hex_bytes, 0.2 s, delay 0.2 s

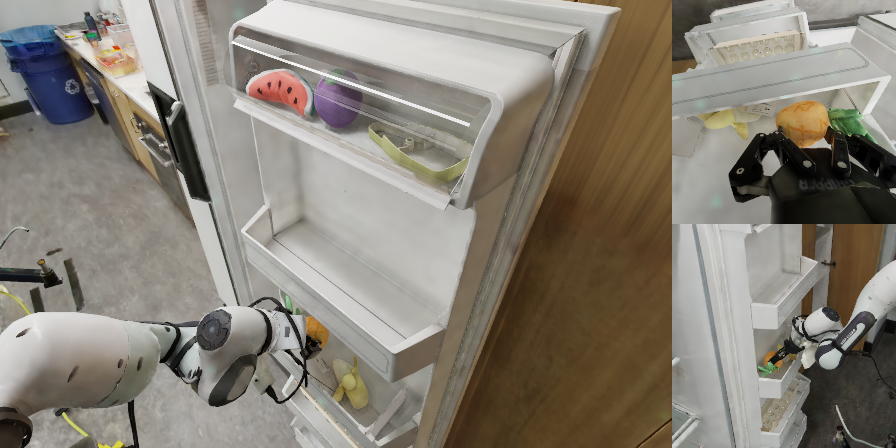R -90 826 547, 40 78 48, -62 -16 77, 67. Camera 915, -2 65 76, 100 3 0

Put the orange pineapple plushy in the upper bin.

8067F980F8067FD7F8B25
